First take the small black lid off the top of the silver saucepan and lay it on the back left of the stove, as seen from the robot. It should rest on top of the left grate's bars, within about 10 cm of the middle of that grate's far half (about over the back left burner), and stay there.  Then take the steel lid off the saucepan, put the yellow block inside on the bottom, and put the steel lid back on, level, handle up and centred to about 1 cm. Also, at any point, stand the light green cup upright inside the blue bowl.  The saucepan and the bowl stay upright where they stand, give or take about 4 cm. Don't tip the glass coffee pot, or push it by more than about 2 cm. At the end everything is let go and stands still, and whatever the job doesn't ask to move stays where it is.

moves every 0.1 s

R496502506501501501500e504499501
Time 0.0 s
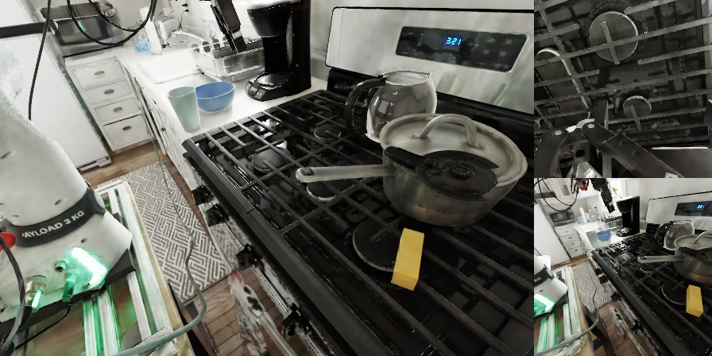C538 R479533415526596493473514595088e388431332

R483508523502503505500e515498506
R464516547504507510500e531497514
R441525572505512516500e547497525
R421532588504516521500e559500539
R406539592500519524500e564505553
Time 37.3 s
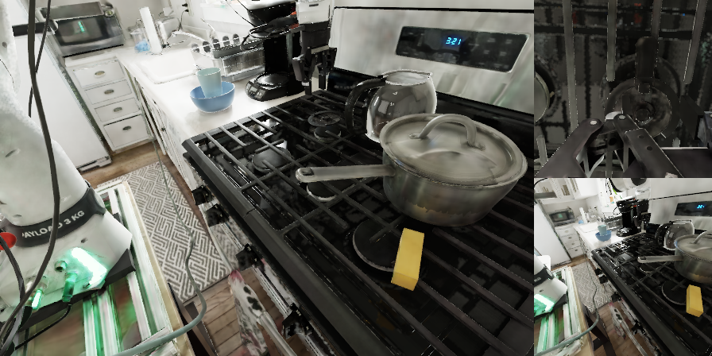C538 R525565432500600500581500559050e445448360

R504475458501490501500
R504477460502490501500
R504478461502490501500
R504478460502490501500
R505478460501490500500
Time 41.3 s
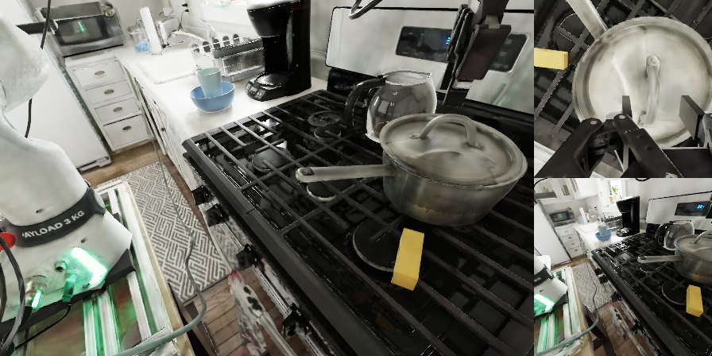C538 R559539342496600504538498593050e444441332

R518505494
R517505495
R516504495
R516504495
R514504495
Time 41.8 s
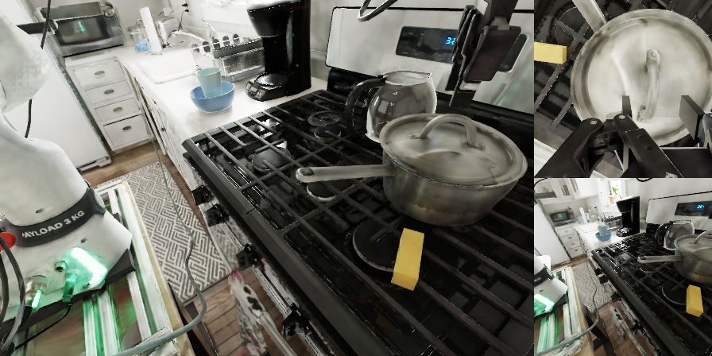C538 R561539341496600504536497593050e446442332

R510503496
R506502498
hold
R499498501
R498498501
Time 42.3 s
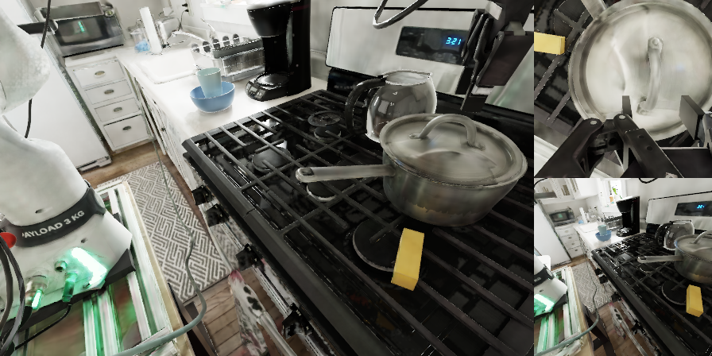C538 R564541340497600504536497593050e448443332

R497498501
R496499501
R496499501
R496499501
R496499501
R497499501
R497499501
R497505504500507498500
R497511507500513497500
R498520507500512497500
R498527507500509497500
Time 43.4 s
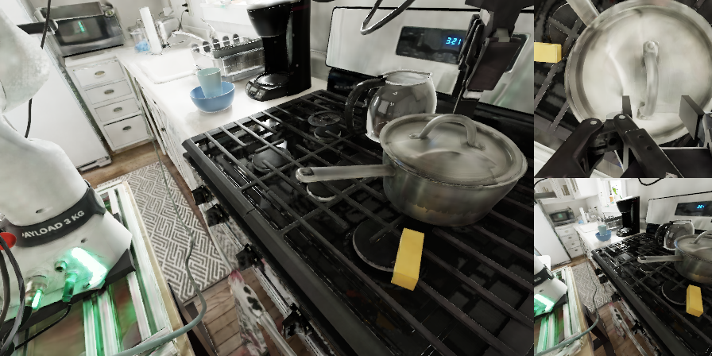C538 R563543342497600504542497591050e448443333

R499526504500505497500
R501524501500504498500
R503519500500503498500
R505516500500503498500
R506512500501503498500
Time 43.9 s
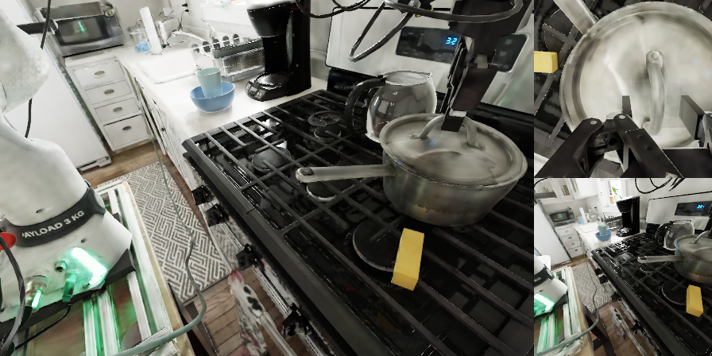C538 R561549342497600504543497590050e448443333

R506510500501503498500
R507508500500503498460
R507507499500503497460
R507507499500503497460
R506507499500503498462
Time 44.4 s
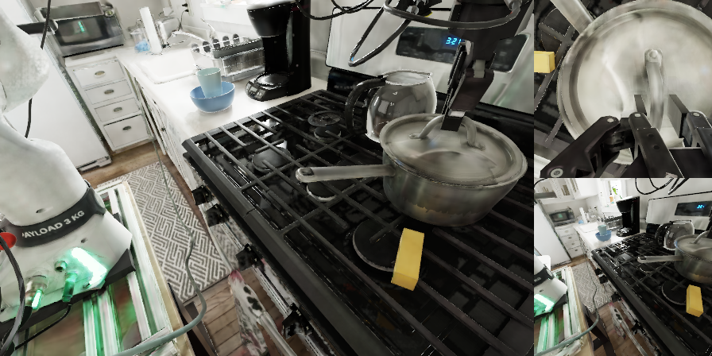C538 R562550342499600505544496590023e448443333

R504507499500502499472
R503505500500501499481
R502503499500501499488
R502503499500501499488
R502503499500500499488
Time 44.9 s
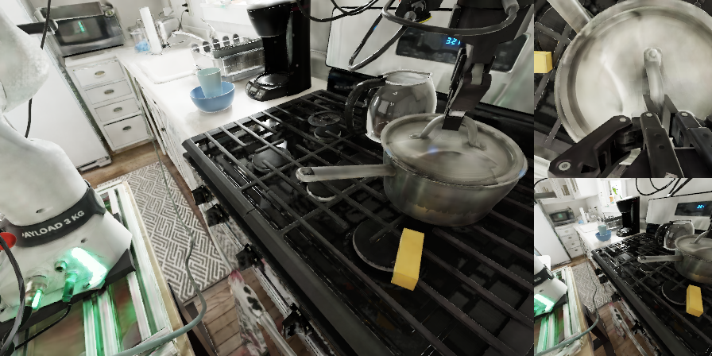C538 R562550342500600505546496589012e448443333

R501503499
R501503499
R501503499
R501503499
R500490500
R500477500
R491465505499500500490
R481453510498500501490
R470449515496499501490
R462449517494499502490
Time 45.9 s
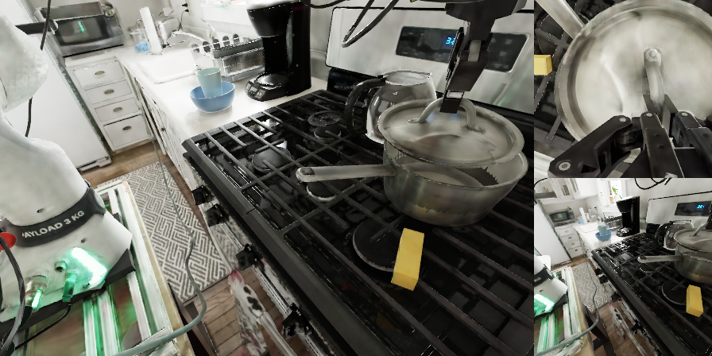C538 R561543346500600505547496588012e445441334

R466462510494499502490
R473474503495499502490
R481483496496499502490
R486488492496499502490
R489489492496499502490
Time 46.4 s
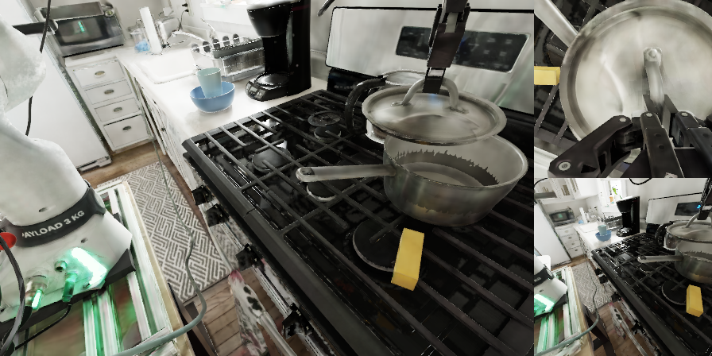C538 R555538349500600502546498589012e439438334

R491488494
R494490497
R496493499
R498498500
R500501501
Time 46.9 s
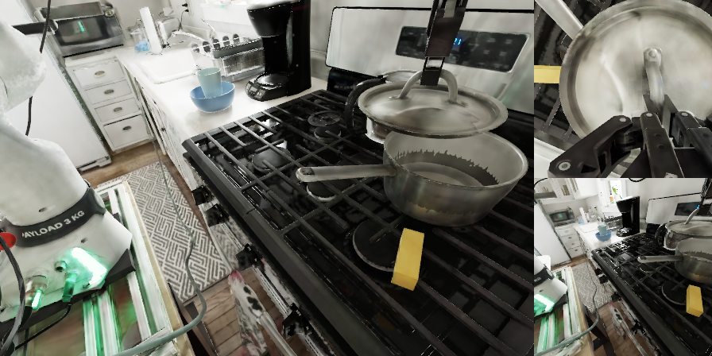C538 R553534347499600499546501589012e436437334

R501503501
R502502502
R502501502
R503501502
R503501501
R503501501
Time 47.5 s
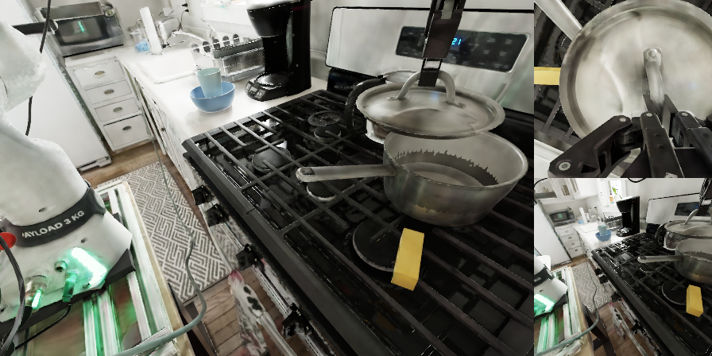C538 R552535347498600499546501589012e436437334

R503501500
R503501500
R492501506
R481501512
R469502518
R459500521
R454498522
R452497521
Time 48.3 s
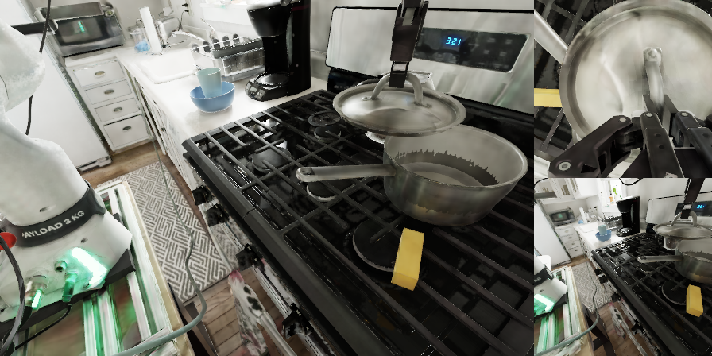C538 R543536355496600499546502589012e430435335

R451497521
R451498520
R452499520
R452500520
R455506519
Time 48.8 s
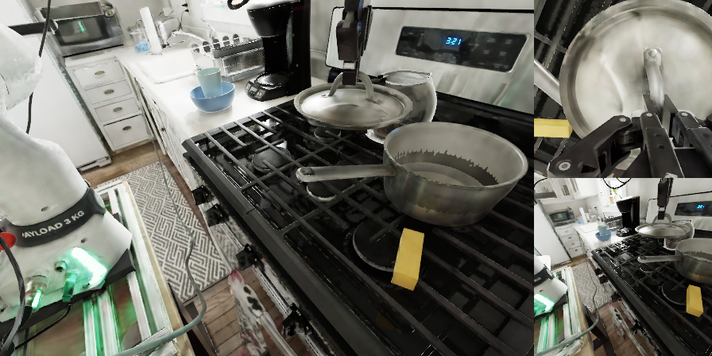C538 R527537363496600498546503589012e419431335

R457512518501500497490
R464523514502500497490
R470531512502500498490
R477538508
R482541507
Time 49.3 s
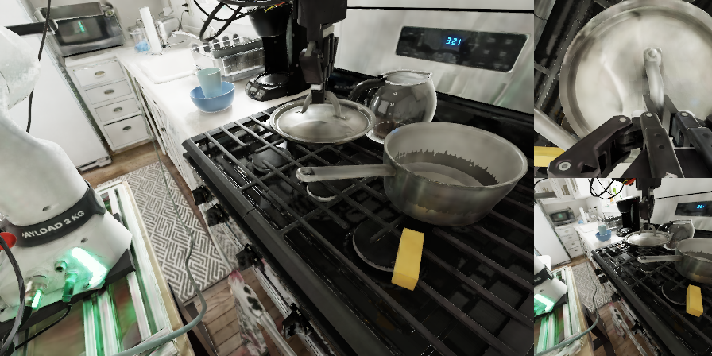C538 R516547367498600498545503589012e413430335

R488543506
R492545506
R495544506
R497540505
R499534505
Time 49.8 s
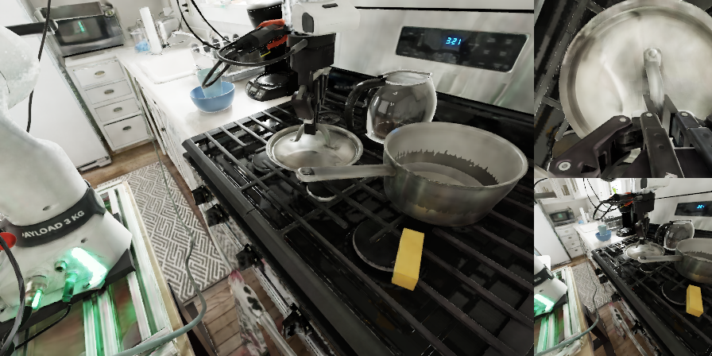C538 R513562368498600499545502589012e419431336

R500521504
R500517503
R501514503
R500514502
R500513502
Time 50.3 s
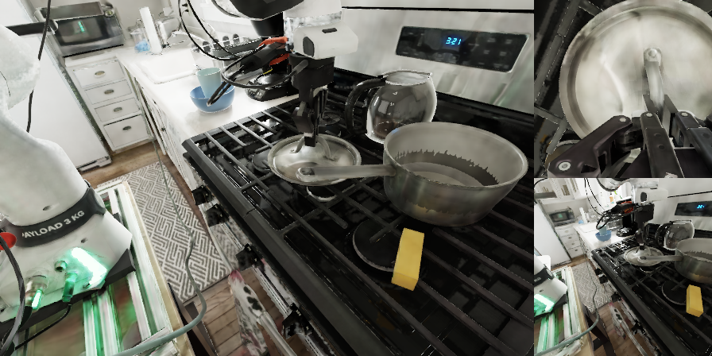C538 R513569369498600499545502589012e424432337

R499510502
R500509502
R500509502
R500510501
R499511501
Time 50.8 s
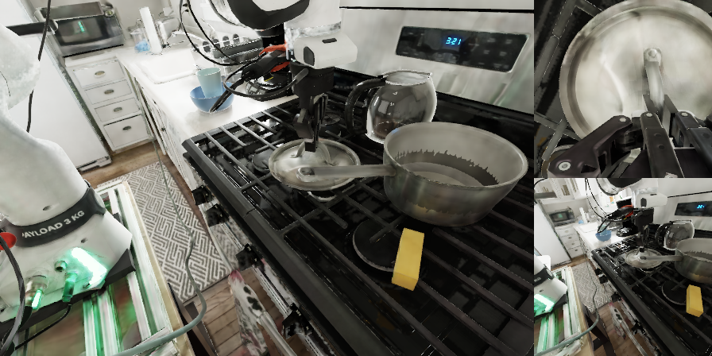C538 R513572369498600500545502589012e426433338

R499508501500501499533
R499505501500501499533
R500503501500501499532
R499502501500500499524
R499502501500500499514
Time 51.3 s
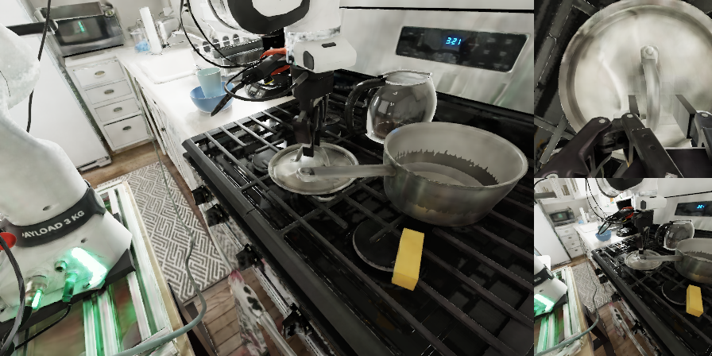C538 R513573369498600499546501589039e427433338

R498503500500500499506
R498503499
R498502498
R499501497
R500500498
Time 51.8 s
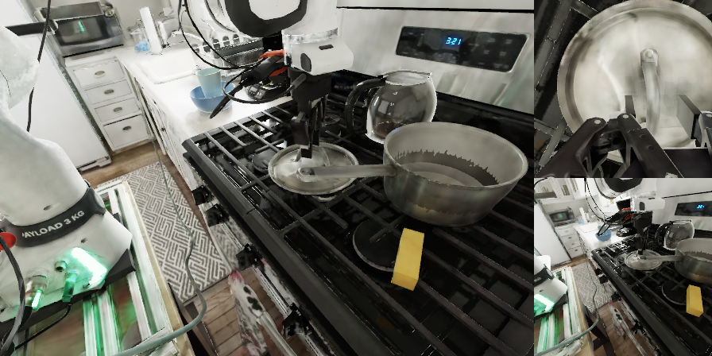C538 R513574369499600500546501589045e427433338

hold
hold
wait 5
R500485500500500500510
R500471500500500500510
R503457493500492500508
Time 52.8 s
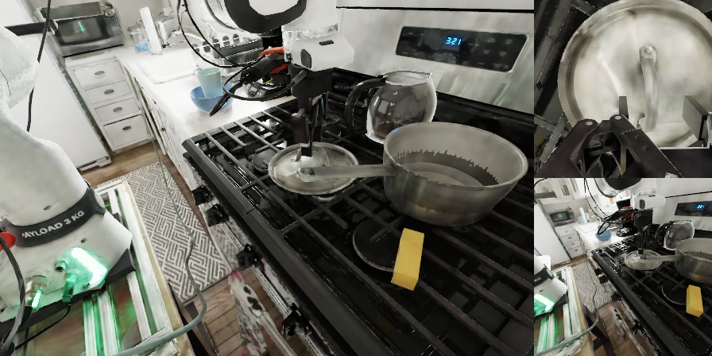C538 R514571369500600500545501589055e425433337

R504448486500484501500
R507450475500478502500
R509456468501476502500
R511465463501475502500
R513471461501475503500
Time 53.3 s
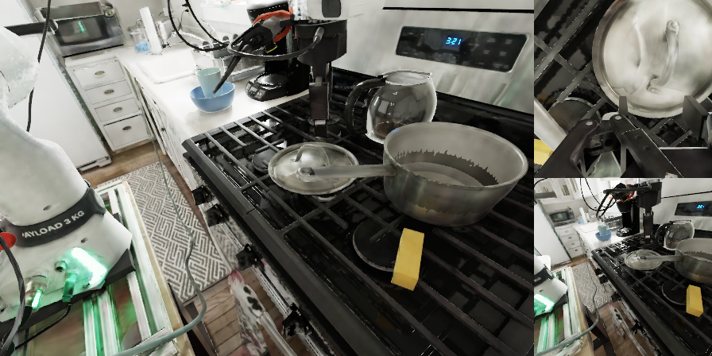C538 R518556359502600498521501598055e415430334

R514476460501475503500
R515478460501475503500
R516481459501474503500
R516483459501474503500
R517487458501474503500
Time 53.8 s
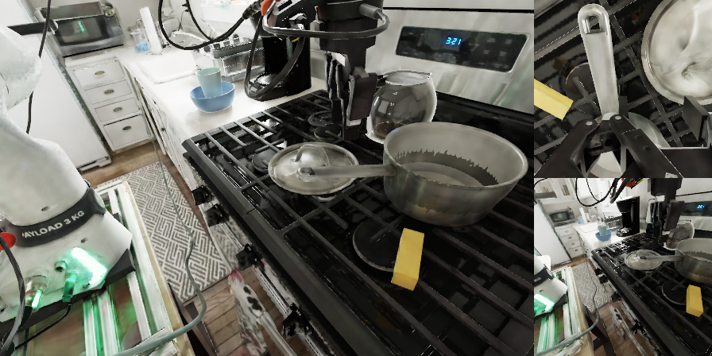C538 R523549343502600498490502599055e415430331

R518490458501474503500
R519495458501474503500
R520500458501475503500
R522505458501475503500
R522509458501474504500
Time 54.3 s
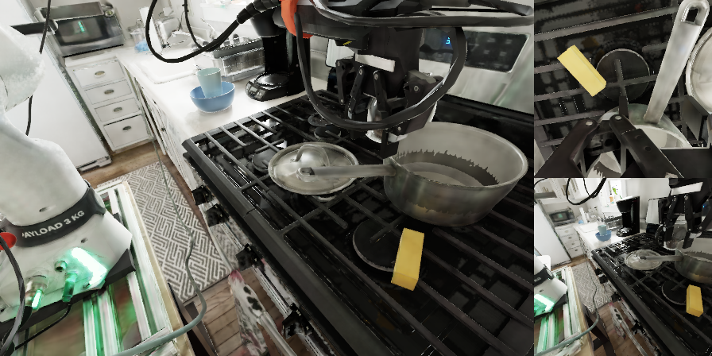C538 R529547326502600498460503591055e418431329

R523514460501474503500
R523518461501474503500
R523525466502475503500
R524530469502475502500
R521524480503482501500
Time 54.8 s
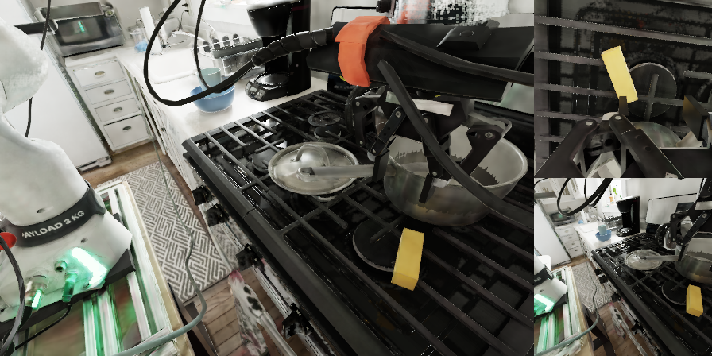C538 R533553312500600497435503576055e427433328

R519527486503483501500
R517527490503484500500
R515527492503484500500
R513520494503489500500
R512518496503490500500
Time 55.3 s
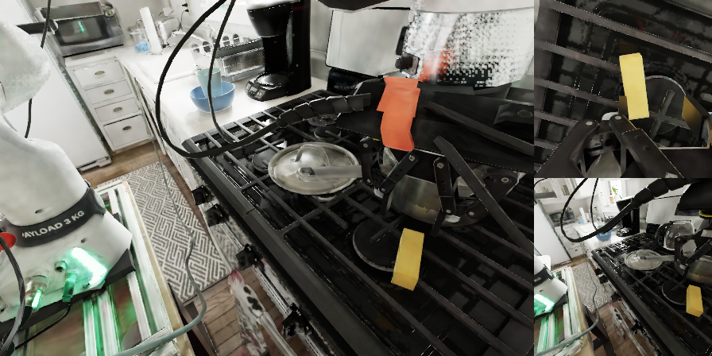C538 R535563307499600497422501562055e435436327

R512516498503491499500
R511515500503492499500
R511514500503493499500
R510514501503493499500
R509513501503494499500
